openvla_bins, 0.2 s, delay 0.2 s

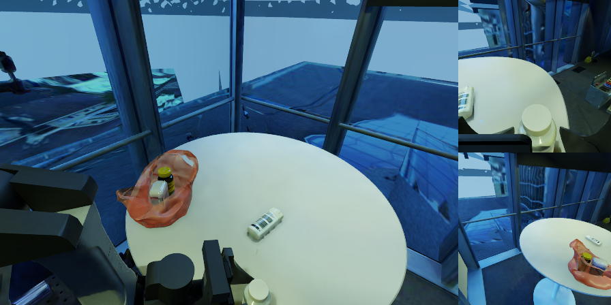R 53 302 460, 95 5 31, 23 53 -81, 74. Camera 553, 4 -84 -54

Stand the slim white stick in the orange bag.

131 103 118 128 127 126 254
